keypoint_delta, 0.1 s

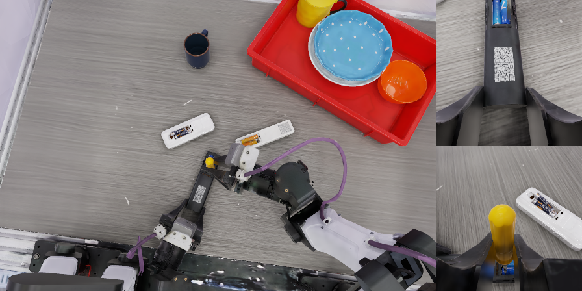R -18 652 103, -92 14 36, 37 2 93, 15. L -56 738 14, 40 21 89, 91 -1 -41, 40. Camera 756, 0 98 22, 100 0 0

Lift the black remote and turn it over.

R500502506505499511494498484 L500500500487500506513500494
